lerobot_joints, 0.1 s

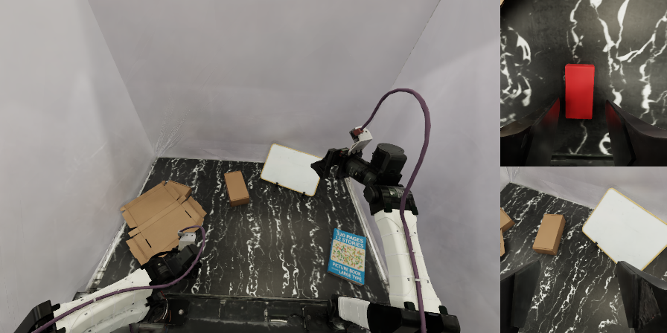R joints -5 75 89 -29 -33 0, 381 -244 409, 85 47 -23, 45 -88 -14, 89. L joints -45 46 18 -38 -24 -41, 142 229 27, 55 2 -83, 1 -100 -2, 48. Camera -104 6 887, 68 0 -73, 3 -100 3
{"right_j1.pos": -4.7, "right_j2.pos": 75.0, "right_j3.pos": 88.6, "right_j4.pos": -29.2, "right_j5.pos": -33.0, "right_j6.pos": 0.3, "right_grip.pos": 100, "left_j1.pos": -45.5, "left_j2.pos": 46.2, "left_j3.pos": 18.1, "left_j4.pos": -38.2, "left_j5.pos": -23.9, "left_j6.pos": -40.8, "left_grip.pos": 54}

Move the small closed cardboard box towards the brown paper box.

{"right_j1.pos": -4.7, "right_j2.pos": 75.0, "right_j3.pos": 88.6, "right_j4.pos": -29.2, "right_j5.pos": -33.0, "right_j6.pos": 0.3, "right_grip.pos": 100, "left_j1.pos": -45.5, "left_j2.pos": 46.0, "left_j3.pos": 18.5, "left_j4.pos": -38.2, "left_j5.pos": -23.9, "left_j6.pos": -40.7, "left_grip.pos": 55}
